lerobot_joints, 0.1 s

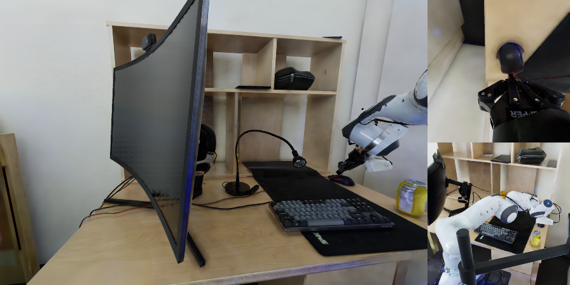R joints -36 68 10 -59 32 150 -68, 780 -397 50, 59 10 -80, -13 99 2, 0. Camera 21 417 362, 97 -16 -17, -16 -99 1
{"j1.pos": -35.9, "j2.pos": 67.6, "j3.pos": 9.7, "j4.pos": -59.1, "j5.pos": 32.5, "j6.pos": 149.9, "j7.pos": -67.8, "grip.pos": 0}

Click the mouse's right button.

{"j1.pos": -36.2, "j2.pos": 71.2, "j3.pos": 10.5, "j4.pos": -54.5, "j5.pos": 32.4, "j6.pos": 150.2, "j7.pos": -69.5, "grip.pos": 0}
